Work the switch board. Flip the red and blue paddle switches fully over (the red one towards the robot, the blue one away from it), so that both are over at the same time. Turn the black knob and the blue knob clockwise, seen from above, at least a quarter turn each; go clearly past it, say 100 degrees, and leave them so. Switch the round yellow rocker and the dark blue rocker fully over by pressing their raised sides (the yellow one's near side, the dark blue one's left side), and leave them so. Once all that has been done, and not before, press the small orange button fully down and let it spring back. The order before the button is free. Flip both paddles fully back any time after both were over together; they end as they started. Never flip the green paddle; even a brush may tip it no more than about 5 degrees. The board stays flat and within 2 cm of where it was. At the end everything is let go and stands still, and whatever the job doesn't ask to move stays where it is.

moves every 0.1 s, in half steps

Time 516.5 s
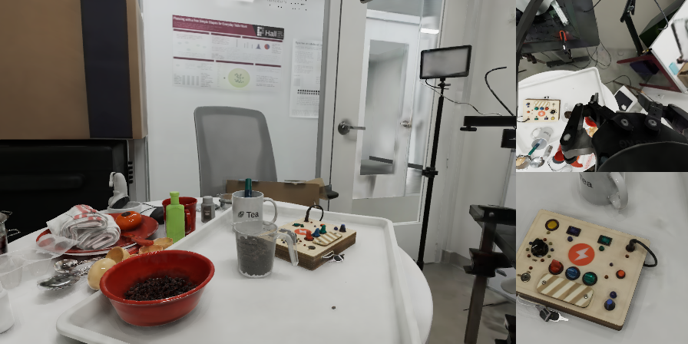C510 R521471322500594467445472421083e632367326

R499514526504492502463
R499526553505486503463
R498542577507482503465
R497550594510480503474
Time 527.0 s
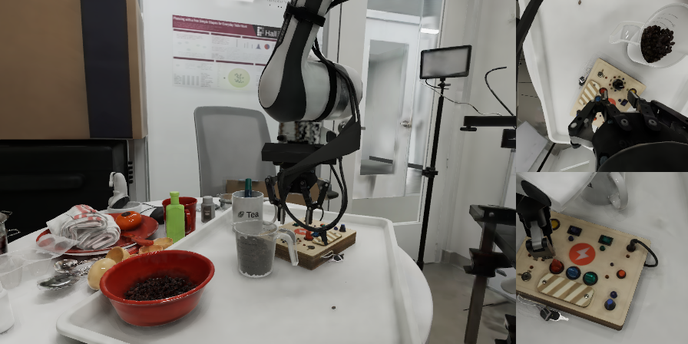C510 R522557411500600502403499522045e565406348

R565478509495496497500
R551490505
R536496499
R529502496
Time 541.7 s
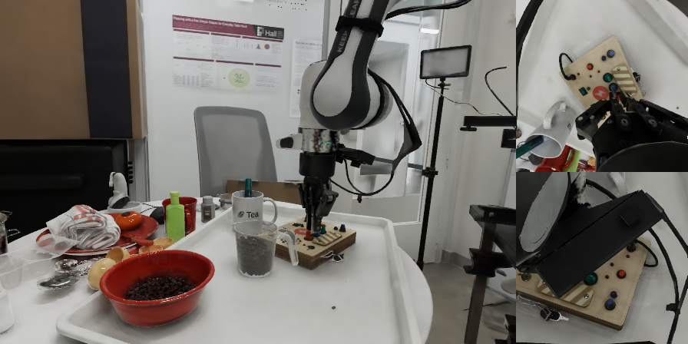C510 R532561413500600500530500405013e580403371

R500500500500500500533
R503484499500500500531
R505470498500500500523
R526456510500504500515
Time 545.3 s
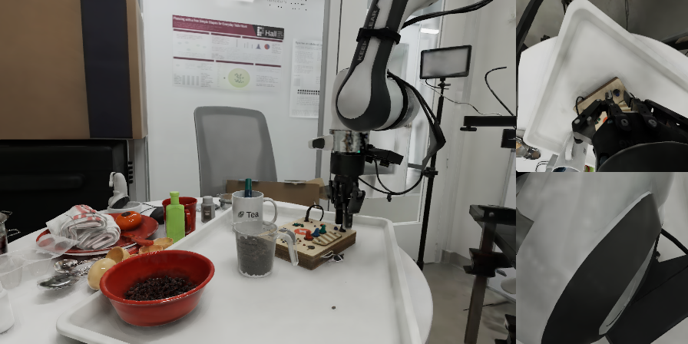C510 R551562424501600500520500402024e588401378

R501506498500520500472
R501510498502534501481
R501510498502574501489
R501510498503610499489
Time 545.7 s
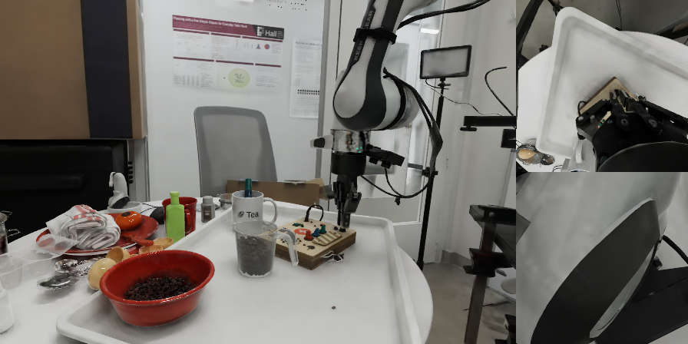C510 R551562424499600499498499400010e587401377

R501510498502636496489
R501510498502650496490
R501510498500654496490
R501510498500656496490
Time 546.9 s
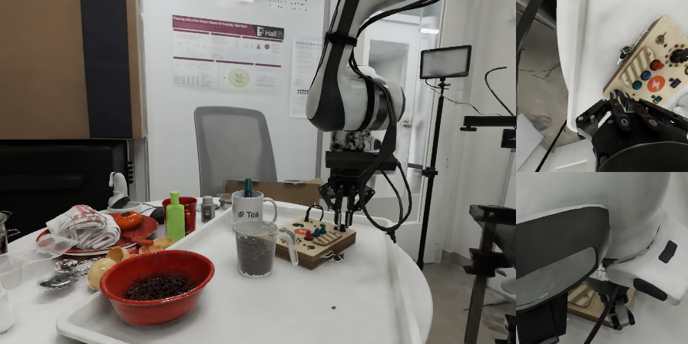C510 R551562424499600502401499514014e574404364

R503480495496514498521
R505464494496510498513
R492458503496508498505
R476456513495506497500
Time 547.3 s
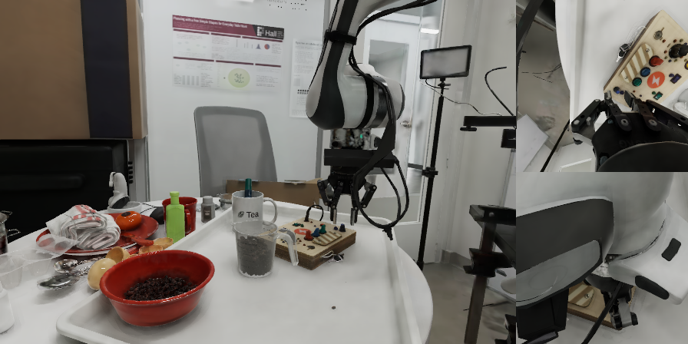C510 R551560425500600502402500517032e574403363

R458468522494504499468
R453484528496504498468
R458498531496504498471
R471514528497502496480
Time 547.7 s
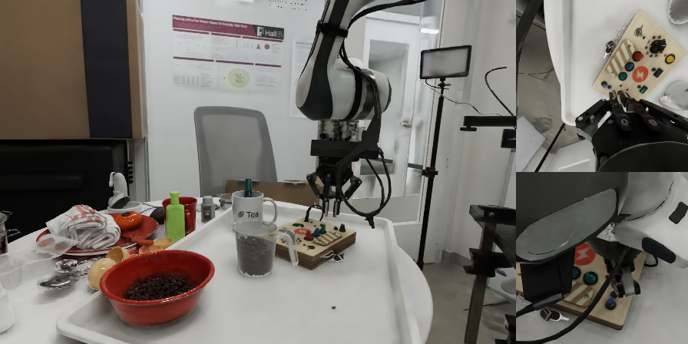C510 R544557429498600501402498518007e573404363

R480524524496502494488
R487528518496502494500
R493526514496504494500
R497524512496504494500
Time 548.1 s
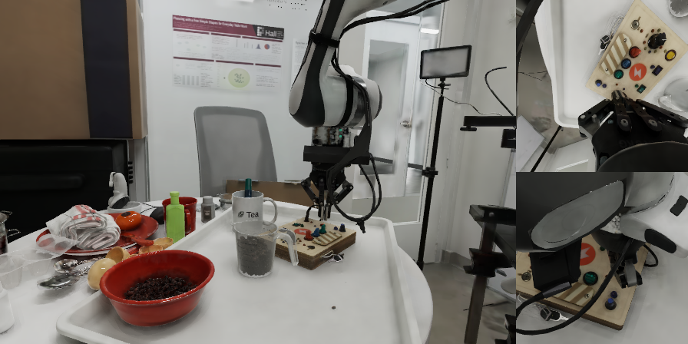C510 R541561431498600501402498518000e571408364

R501518507496504494500
R502514505497502496500
R501510503
R501508503
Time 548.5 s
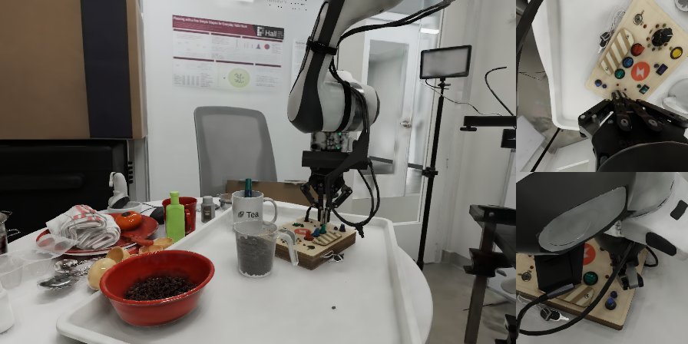C510 R541563432499600501402499518000e570410364

R499508502
R499508502
R499508502
R500508500
R500508500
R500508500
R500508500
R500508500
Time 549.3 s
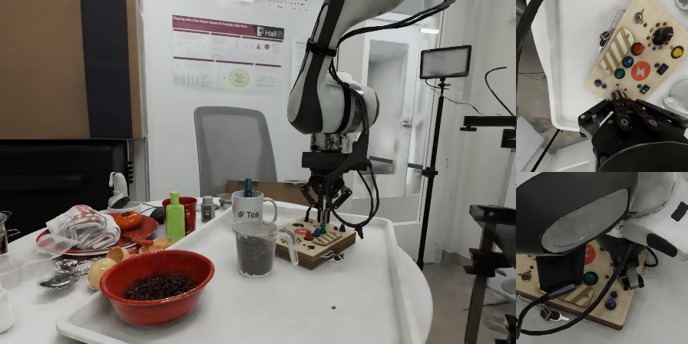C510 R541564432499600501402499518000e570410365

R500508500
R500506500
R501504498
R501504498
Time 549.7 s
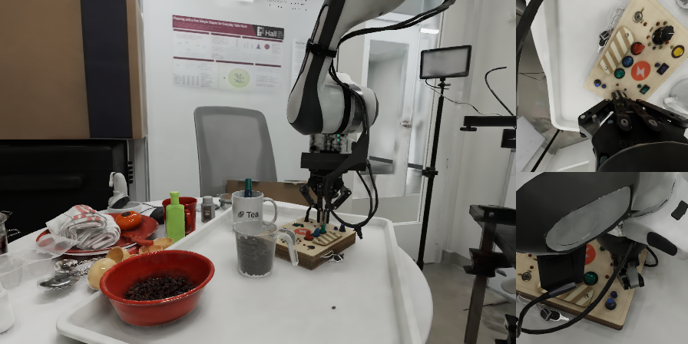C510 R541564432500600501402500519000e570411365

R501504498
R501504498
R501504498
R501504498
R501504498
R501504498
R501504498
R504480495
R508456493
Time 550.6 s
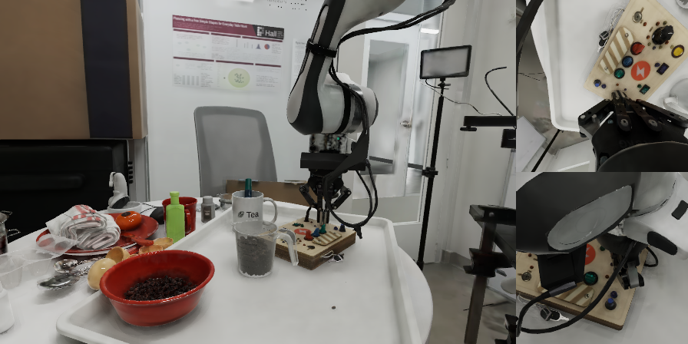C510 R541564432500600500402500519000e570410365

R507414490498500499540
R509372486498500499540
R503338479498502499540
R505362471497502501540
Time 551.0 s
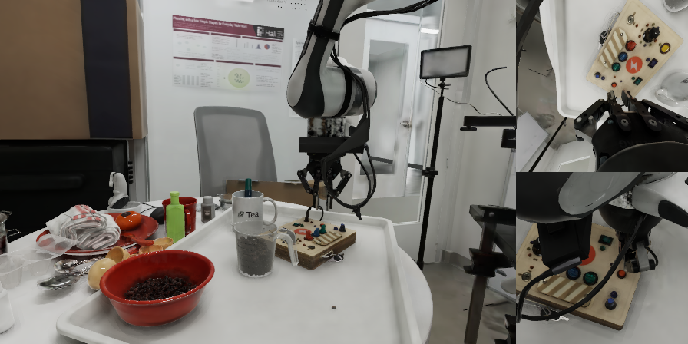C510 R540553435502600501402502518023e572405362

R504358460496502503540
R509378458496502503540
R513386460496502503540
R511416463496500503540
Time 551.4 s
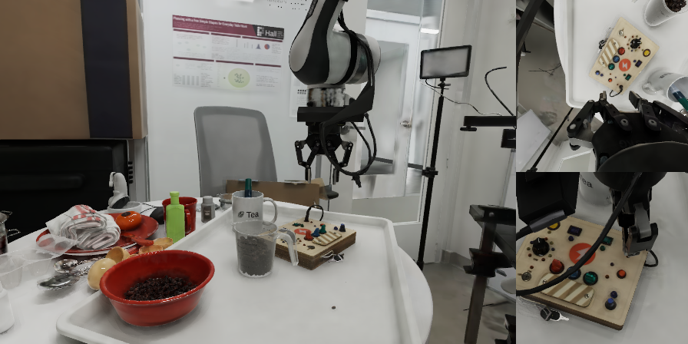C510 R539538434502600501402501519055e577395356

R513442464496500503532
R514464467496500503524
R514476471497502501516
R513478473497502501507
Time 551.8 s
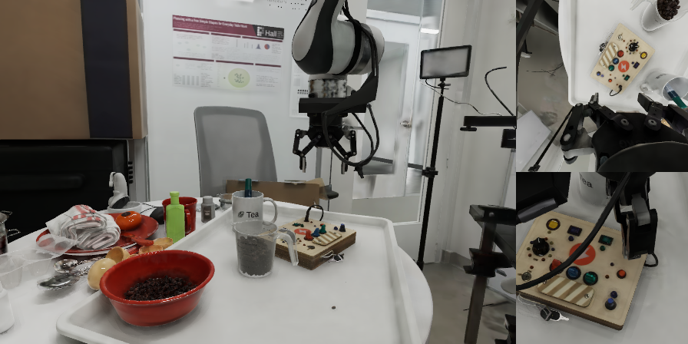C510 R540535432502600501402501519082e579392354

R511476477
R508476479
R503480484
R503486490
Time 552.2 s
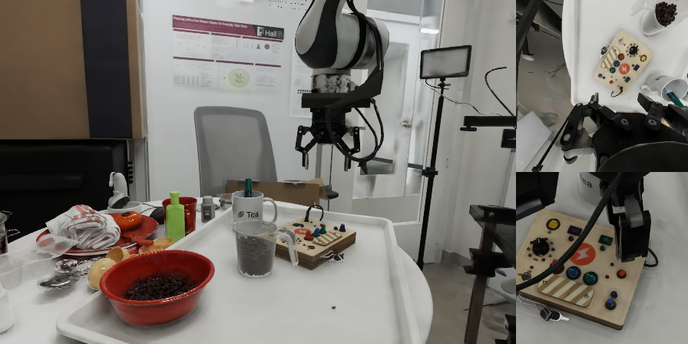C510 R541532430501600500402501519082e581390353

R502494496
hold
R500506504
R498506504
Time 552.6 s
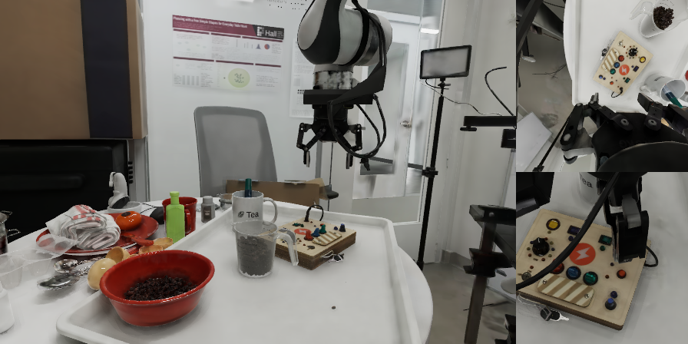C510 R541531429500600500402500520082e582389352

R497506505
R497506505
R497506505
R497506505
R497506505
R497506505
R497504505
R496504505
R496502505
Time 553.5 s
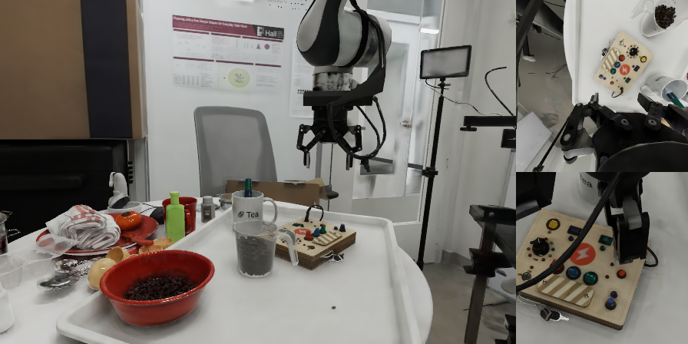C510 R541532429501600500402501519082e582389352

R496500503
hold
hold
hold
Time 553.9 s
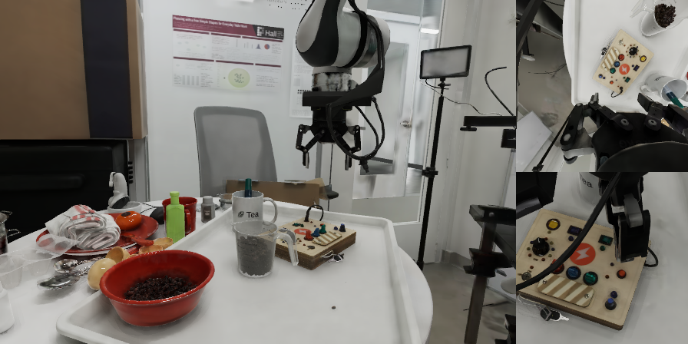C510 R541532430501600500402501519082e581389352

hold
hold
hold
hold
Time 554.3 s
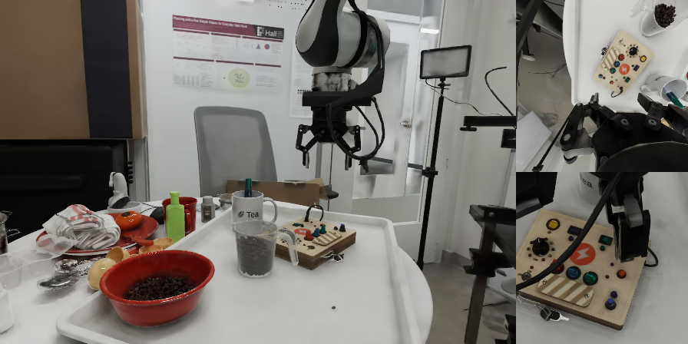C510 R541532430501600500402501519082e581389352

hold
hold
hold
hold
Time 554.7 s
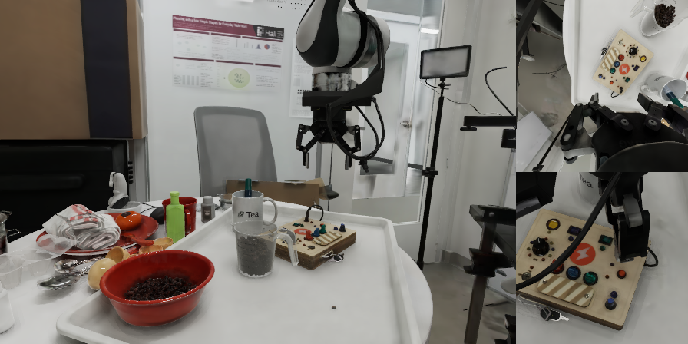C510 R541532430501600500402501519082e581389352

hold
hold
hold
hold
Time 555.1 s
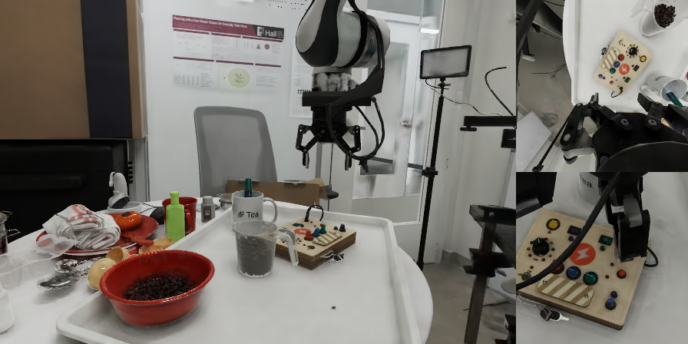C510 R541532430501600500402501519082e581389352

done
